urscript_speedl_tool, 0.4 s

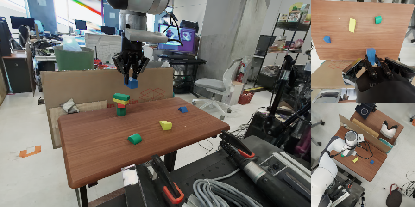R -79 169 591, -1 100 0, -82 -1 -57, 29. Camera 319, 4 40 92, 100 -9 0

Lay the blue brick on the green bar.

speedl(in_tool([-0.021, 0.040, 0.050, 0.00, 0.00, 0.00]), a=5)
rq_move(254)
